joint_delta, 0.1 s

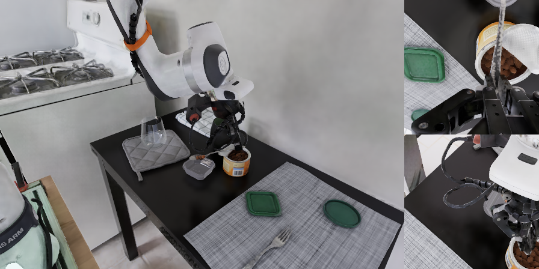R joints -4 16 -3 -134 -40 161 73, 564 -71 108, 22 -25 -94, 68 74 -3, 13. Camera 96 -431 508, 57 63 -53, 75 -66 1

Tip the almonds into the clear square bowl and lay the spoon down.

R500505500515503484494487
